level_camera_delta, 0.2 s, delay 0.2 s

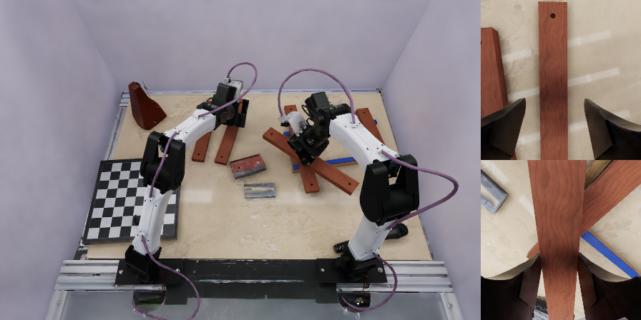R 198 839 500, -25 95 19, 65 2 76, 46. L -59 891 708, 19 71 68, 96 -1 -26, 77. Camera 963, -3 86 51, 100 3 0

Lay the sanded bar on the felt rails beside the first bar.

R553489586507562500455 L500501499500500500499
